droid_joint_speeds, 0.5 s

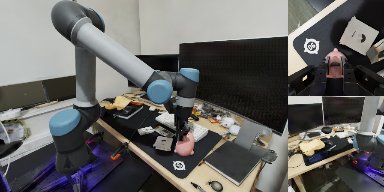R joints -245 -79 116 -121 -92 162, 311 -371 98, -8 8 -99, 73 69 0, 21. Camera -215 -576 487, 75 57 -33, 59 -81 -4

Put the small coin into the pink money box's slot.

[0.00, -0.01, 0.01, -0.01, 0.00, 0.00, 0.28]
